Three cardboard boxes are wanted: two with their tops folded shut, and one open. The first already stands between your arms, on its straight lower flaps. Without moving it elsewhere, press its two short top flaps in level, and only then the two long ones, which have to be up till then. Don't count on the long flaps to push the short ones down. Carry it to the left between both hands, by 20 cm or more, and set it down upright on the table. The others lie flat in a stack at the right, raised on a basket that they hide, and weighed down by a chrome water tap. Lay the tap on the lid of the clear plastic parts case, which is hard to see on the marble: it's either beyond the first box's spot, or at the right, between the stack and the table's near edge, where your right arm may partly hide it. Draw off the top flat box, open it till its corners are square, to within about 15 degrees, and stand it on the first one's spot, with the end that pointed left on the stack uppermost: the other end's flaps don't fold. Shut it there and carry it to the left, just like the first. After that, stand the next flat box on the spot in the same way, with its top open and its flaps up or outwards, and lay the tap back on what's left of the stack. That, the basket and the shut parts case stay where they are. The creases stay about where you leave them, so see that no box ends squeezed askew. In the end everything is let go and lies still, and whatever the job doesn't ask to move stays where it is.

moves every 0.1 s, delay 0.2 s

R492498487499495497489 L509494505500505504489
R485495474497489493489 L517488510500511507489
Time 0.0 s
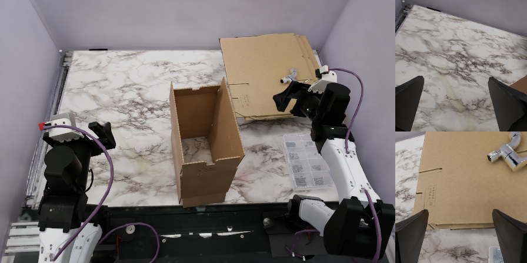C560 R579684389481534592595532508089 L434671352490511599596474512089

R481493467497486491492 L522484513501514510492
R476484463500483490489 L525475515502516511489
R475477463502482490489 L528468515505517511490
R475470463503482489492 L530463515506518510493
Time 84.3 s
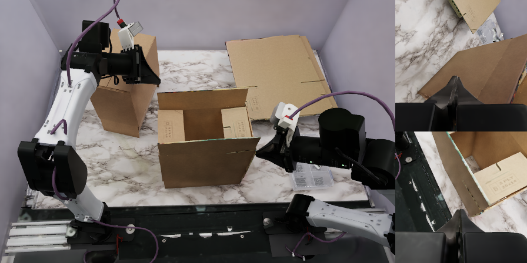C560 R539654324419545538543500590000 L479661387579547540561436453000

R462495510502498503500 L519498490
R462496506502494502500 L520498486498500502500
R471500510502493501500 L514493475499501503500
R482500515502492500500 L505487467501501504500
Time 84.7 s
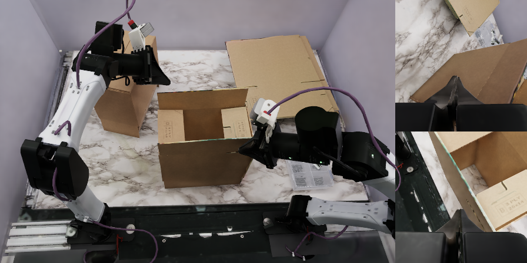C560 R528655326419545538542501591000 L487662385578549538562436455000

R491497518502492502500 L499484461504502506500
R495495519503492502500 L498484457505503508500
R494494516504490503500 L499488459509506510500
R492496516504489503500 L499495461511507511500
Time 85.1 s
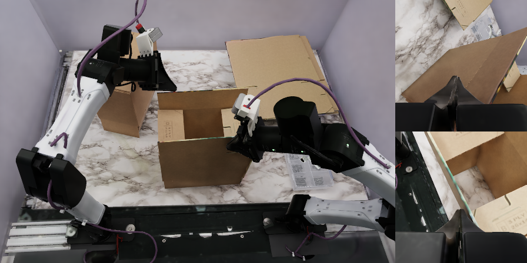C560 R524658331420548534540502592000 L490658378578550539563439452000

R492498518505489503500 L499504463515509512500
R492501521505490503500 L498510464518511512500
R493506520505490503500 L497514469519512512500
R494510520505491502500 L498516475520512511500
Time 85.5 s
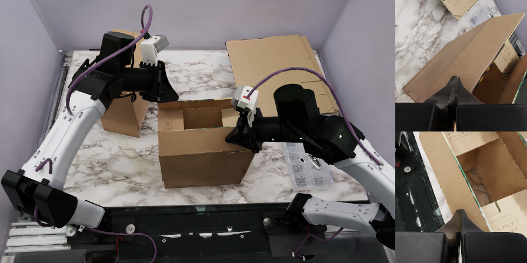C560 R524658336417548530535502594000 L492655366577551539563451440000

R495512516504491502500 L499516484519510509500
R495512513504492502500 L500516489517509508500
R498516509502493500500 L498518490513508507500
R501519505500494499500 L496520489509507507500
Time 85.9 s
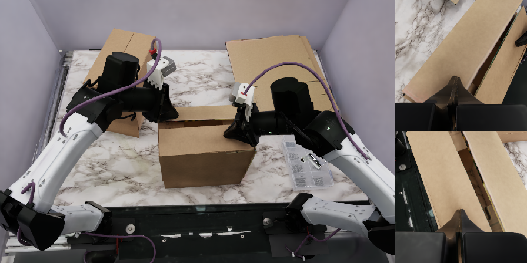C560 R523663342416547526530502595000 L492661356576553538560466427000

R503493501499495498514 L495494490504504505500
R504469497498496497506 L494466492500502504500
R515465499500495498519 L486463493497497502500
R525466502503494502512 L479467495497493500500
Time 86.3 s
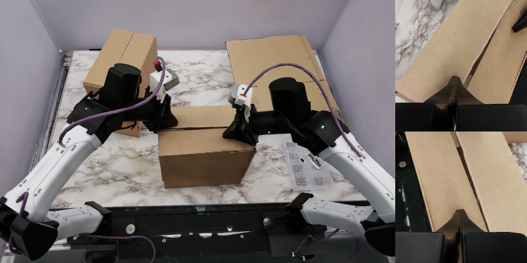C560 R523665343415547522526503596005 L492664353576553538557474422000

R537484501503495503531 L469491490493490501500
R539493499502494502520 L464501488491487501500
R537493496503493503533 L464500487491487500500
R536492494504492503520 L465501485491487499500
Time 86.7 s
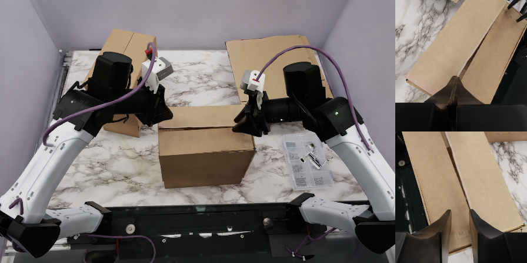C560 R531659347415548523528503596031 L487655352574553541561473425000

R535491496506492504533 L466504487491487499500
R533490497507491504520 L467507490491487499500
R526502500508487503526 L474516494493489498500
R520513502508483503513 L480523498496490498500
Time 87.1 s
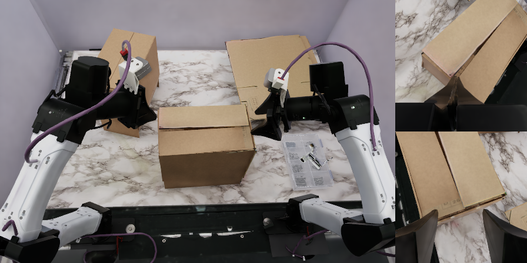C560 R546659350416547527530500595076 L476653350567554551572470437000

R507526499507479503509 L492535500498494498500
R497532497506477503500 L501535505501497497500
R491530493504479504500 L505529509504498498500
R491525493501483504500 L505523508503498499500
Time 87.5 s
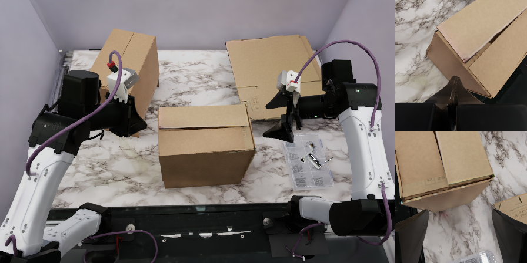C560 R552665353414547520520495598088 L471662348564556553576466444000

R491517493499487505500 L505517505503499499500
R490512492497490505500 L503514502502500499500
R491510491495492506500 L502513501
R491507491494493506500 L502511500500500500500
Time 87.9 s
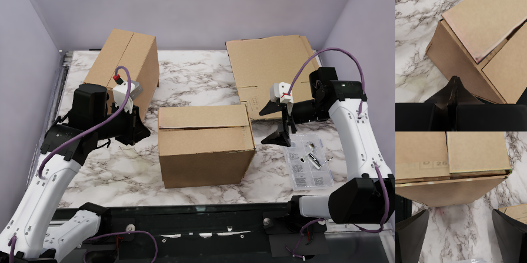C560 R552675354413548508505493600088 L473672348563556553576466446000

R492505492494495506500 L502509500
R492503492494495506500 L501508500
R493502491494496506500 L501508500500500500500
R493502492494496505500 L501507500
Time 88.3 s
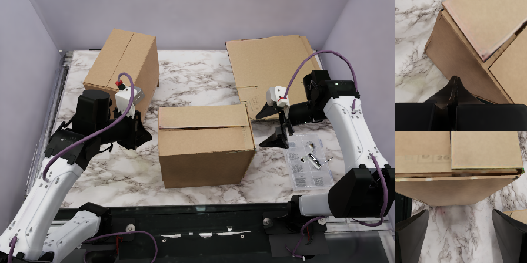C560 R551679354412548503500495600088 L473676348563556553576465446000

R493503491493496505500 L501507500500501500500
R493501491493497505500 L501505500
R494499491494498505500 L501503500
R494497492494498505500
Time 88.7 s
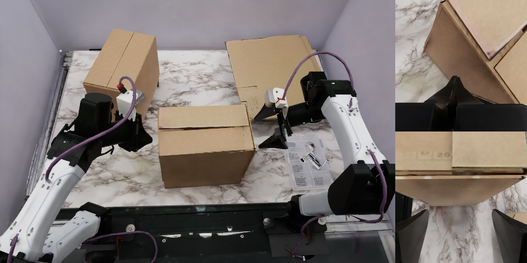C560 R550681354412548500498496600088 L473679347563557552576465446000

R494496492495498505500
R494496492495498505500
R495495492495499505500
R495496493495499505500
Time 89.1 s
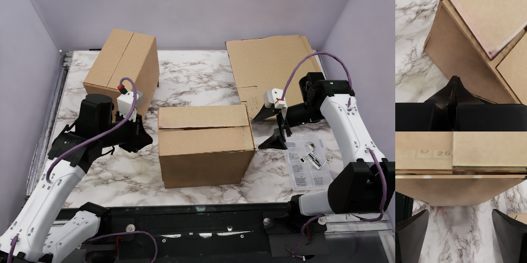C560 R550681353412548499497497600088 L473680347564557552576465446000

R496496495496500504500
R498498497498500503500
R499499499
hold
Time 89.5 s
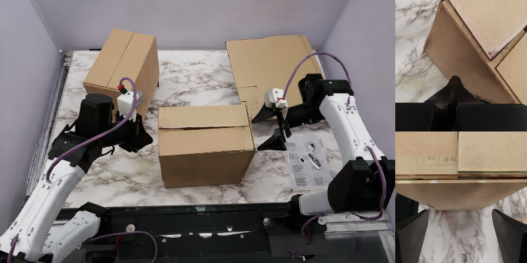C560 R549681352411545496496500600088 L473680347564557552576465445000

hold
hold
hold
R494500503500502499500 L505499503500499500500
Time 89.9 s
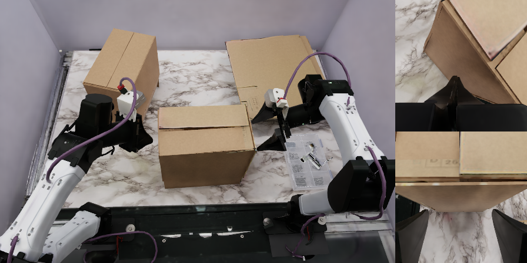C560 R549680351410543496496501600088 L473680347564557552576465445000

R488500505500503499500 L510498506500498500500
R486499504 L512499505
R488497502 L511499506499498500500
R492496503503502499500 L507499505
R493497503502502499500 L505498505
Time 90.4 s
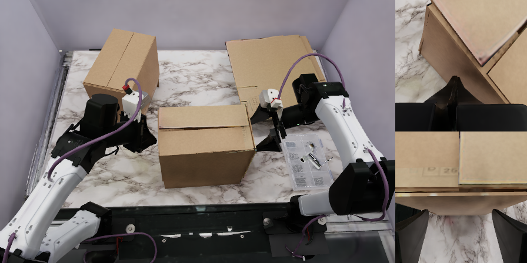C560 R545681351410543495496503600088 L477680347565557551575465444000

R494498504 L505497505
R494498505502502499500 L505497506501497500500
R493498504503502499500 L507498506
R491498503503502499500 L509497505
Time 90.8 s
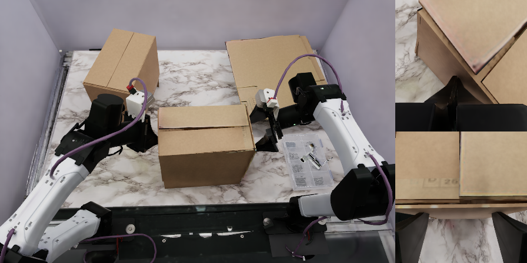C560 R543681351410543495497504600088 L479680347564557551576465445000

R490497501503501499500 L512496502499500500500
R489495499502499499500 L514494500
R490488497 L513487498498503498500
R491481496500497501500 L513479496497504497500
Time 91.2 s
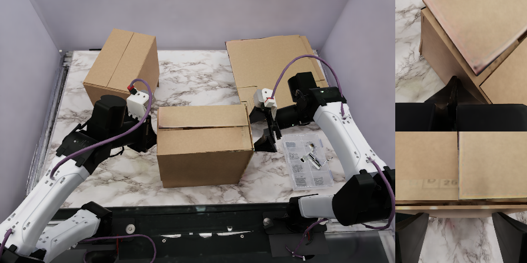C560 R542681351411545498499504600088 L478681348560558555579468447000

R492474496501497502500 L513472496497505496500
R492467497501497503500 L512464496498505495500
R492463502503498504500 L514456498501505493500
R492462505505498505500 L515451499504505491500
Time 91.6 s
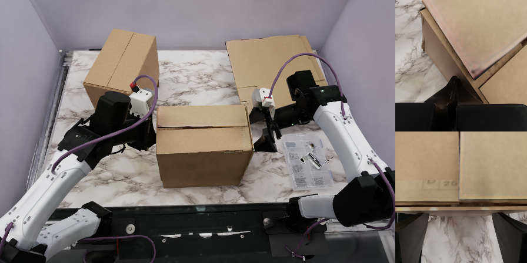C560 R542679350412548497499505600088 L478680349556563553581470450000

R492470505505498505500 L515461499504505491500
R492478503504498505500 L515471499503506492500
R492483502503498504500 L515479498501506492500
R492484502504498505500 L515481498501506492500
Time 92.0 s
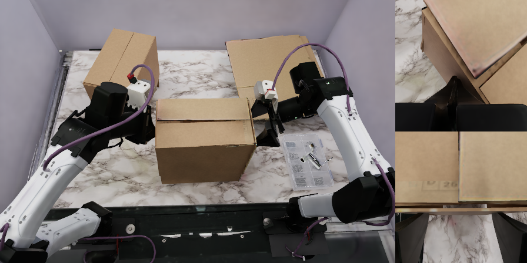C560 R542673350412548497499504600088 L478672349557562554581470450000

R492484503504498505500 L515480498502506492500
R492484503505498505500 L515479498502506492500
R492484503504498505500 L515479498502506492500
R492484503504498505500 L515480498502506492500
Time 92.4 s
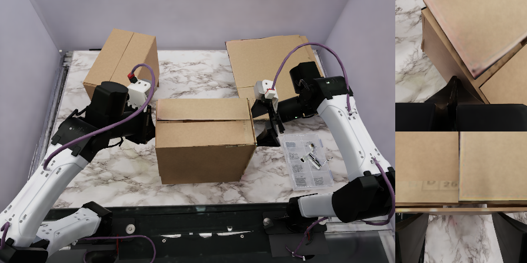C560 R542673350412548497499505600088 L478672349556563554581470450000

R478481509505500506500 L504480494500504490500
R465478515505502508500 L493481489497503489500
R455476520505504509500 L485483486496502487500
R449477517506503510500 L481482483496503486500
R448480514507502510500 L480483481497504486500
R455483511507501509500 L488486482496506487500
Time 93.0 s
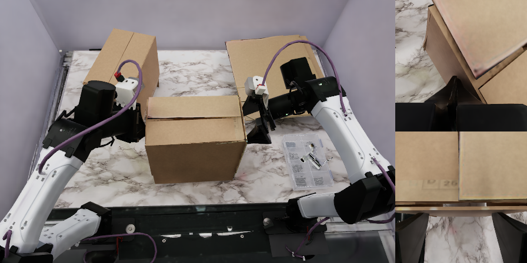C560 R534671352411546497500506600088 L470671350552563558585467458000

R454483511507501509500 L488487483497505487500
R452483511507501509500 L486486483497504486500
R457485512508500509500 L491485483498505486500
R454487513507500508500 L488484483498503485500
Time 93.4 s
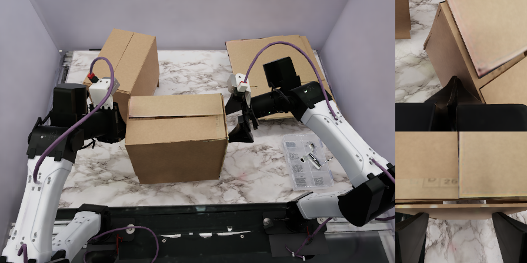C560 R521669351410542496498507600088 L457670349548562562588462470000

R453490516507502508500 L488485483498502485500
R458491516507502507500 L493486483497503484500
R455489516508502508500 L491487484497501484500
R455487517508504509500 L489490485497499484500
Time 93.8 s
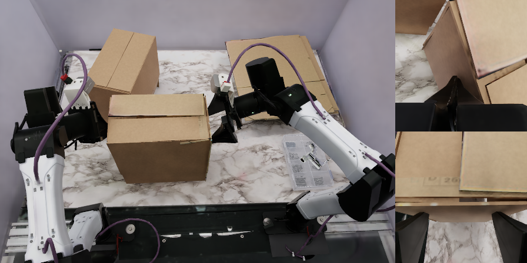C560 R510669350409540491494508599088 L446668349543560567589460480000

R459485518509504509500 L493491484496499483500
R456483518510504510500 L490492485496496483500
R456481520510505510500 L488492486496494484500
R460478521510506510500 L492491487496494484500
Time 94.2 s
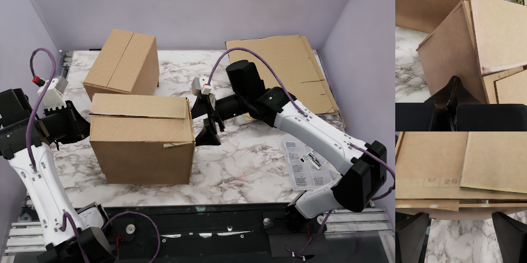C560 R500671349408538487490510599088 L435668349538559571588454490000

R456476521510506511500 L488493488496491483500
R455472522510506512500 L483494490496489483500
R459470522511506512500 L488494490497491484500
R456470521511506513500 L484494491497489484500
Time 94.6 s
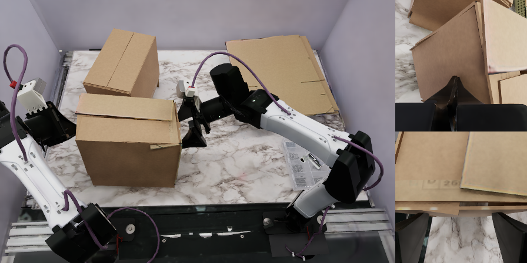C560 R490674348408536484488512599088 L425667349533558574586449502000

R456471521510506513500 L481494492497488485500
R460471521510507513500 L485492493498489486500
R460476520510506513500 L484499494498489486500
R464482519510506512500 L486505495499490488500
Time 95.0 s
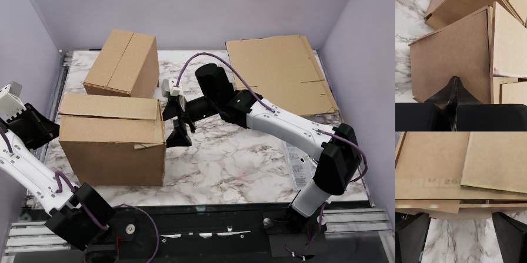C560 R478674349407532483485510598088 L412667348524558577580443518000

R472480519510507511500 L494503496500493489500
R478483518510507511500 L501509496500496490500
R485486518510507510500 L507516496500499490500
R489490518510507510500 L510521496500499490500
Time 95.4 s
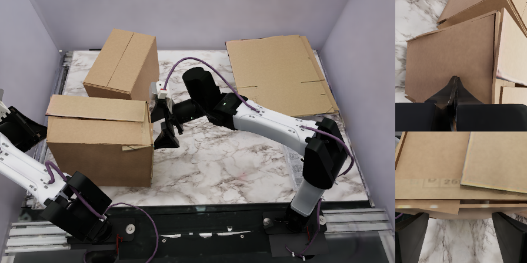C560 R472677349407531482484510598088 L406669348519558579577441525000

R490497517508507508500 L513520495500500490500
R491500516507507507500 L514514495500500491500
R492498516507507507500 L515509494500500491500
R492497516507507506500 L516506494500500491500
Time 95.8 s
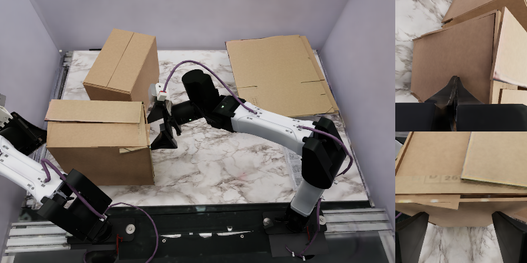C560 R471678349406529482484508598088 L405676348520559578576440525000

R493498515507507506500 L517506493500500490500
R493498515506507505500 L518506493500500490500
R493499515506507505500 L518506492500500489500
R493499515506507504500 L519506492499500489500
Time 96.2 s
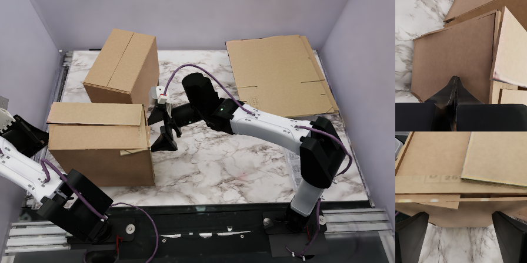C560 R471681349406528482484507598088 L405679348520559579576440525000

R494499516505507504500 L518504493499500489500
R494499516505507503500 L519502493499500489500
R494499516505508503500 L519500492499500489500
R495499516505508503500 L518500492499499489500
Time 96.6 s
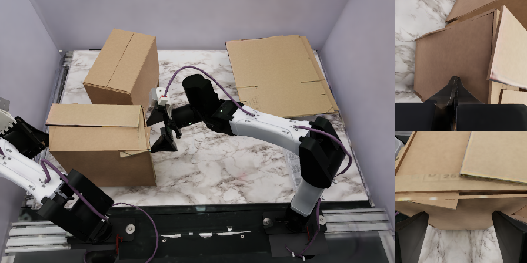C560 R471681349406527482483506598088 L405680348519558579577441525000

R495499517505508503500 L518500492499499489500
R495498517505508503500 L518500492499499489500
R495497516505508503500 L519500493499500488500
R495497516505508502500 L518499494499501489500
